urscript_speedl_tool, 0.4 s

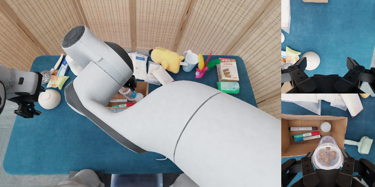R -55 589 252, 29 96 0, 96 -29 3, 51. L -384 567 189, 0 100 3, 5 3 -100, 85. Camera 855, 1 93 37, 100 -2 0

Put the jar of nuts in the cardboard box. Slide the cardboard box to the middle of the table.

speedl(in_tool([0.000, -0.001, 0.001, 0.00, -0.01, -0.01]), a=5) # right
rq_move(221) # right
speedl(in_tool([0.002, 0.001, 0.000, 0.01, -0.01, 0.01]), a=5) # left
rq_move(0) # left
